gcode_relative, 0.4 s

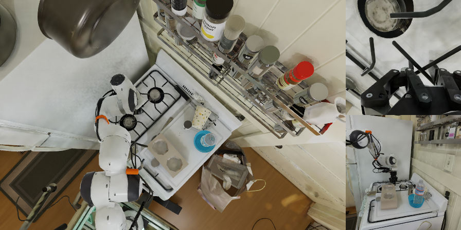R 577 281 41, -8 -27 -96, 84 50 -21, 31. Camera 453 -11 1422, 13 8 -99, 52 -85 0

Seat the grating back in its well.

G91 G1 X0.3 Y0.3 Z0.1 A0.0 B0.0 C0.0 S0.1
